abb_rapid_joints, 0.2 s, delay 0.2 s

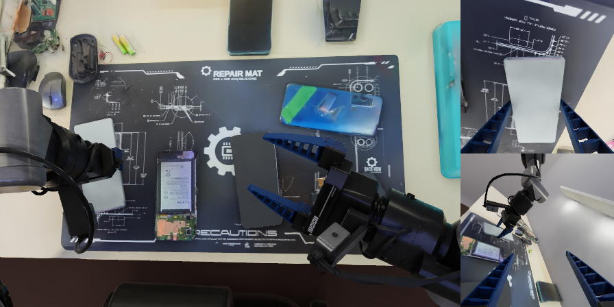R joints 12 -57 22 -92 19 -62 -91, 262 -164 203, 39 92 -1, 61 -25 75, 89. L joints -59 47 -86 -106 -125 -66 -4, 277 142 13, 0 0 -100, -24 97 0, 72. Camera 157 -198 852, 18 12 -98, 4 -99 -12
T_ROB_R: MoveAbsJ [11.9,-57.0,21.6,-91.9,18.6,-62.0,-91.4], vmax, fine, tool0;
T_ROB_R: g_MoveTo 88.8;
T_ROB_L: MoveAbsJ [-59.2,46.9,-86.5,-105.9,-124.7,-65.6,-4.3], vmax, fine, tool0;
T_ROB_L: g_MoveTo 72.2;

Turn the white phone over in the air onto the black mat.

T_ROB_R: g_MoveTo 89.2;
T_ROB_L: MoveAbsJ [-61.2,53.0,-83.0,-113.4,-119.0,-66.1,-4.5], vmax, fine, tool0;
T_ROB_L: g_MoveTo 31.6;
